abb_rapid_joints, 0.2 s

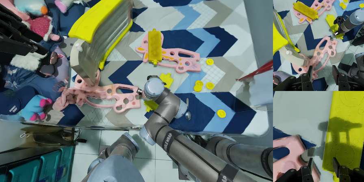R joints -36 -96 -125 -43 86 74, 400 38 79, 12 4 -99, -35 -93 -9, 48. L joints -45 -86 -57 -132 73 101, 406 352 564, 16 -26 -95, -83 -55 1, 48. Camera 208 76 810, 30 4 -95, 5 -100 -3
T_ROB_R: MoveAbsJ [-36.1,-95.6,-124.6,-43.4,86.0,74.2], vmax, fine, tool0;
T_ROB_R: g_MoveTo 48.0;
T_ROB_L: MoveAbsJ [-45.3,-85.8,-56.7,-131.6,73.0,101.1], vmax, fine, tool0;
T_ROB_L: g_MoveTo 47.7;

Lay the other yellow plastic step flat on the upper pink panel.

T_ROB_R: MoveAbsJ [-30.8,-90.8,-130.2,-48.6,89.8,87.8], vmax, fine, tool0;
T_ROB_R: g_MoveTo 47.5;
T_ROB_L: g_MoveTo 48.0;
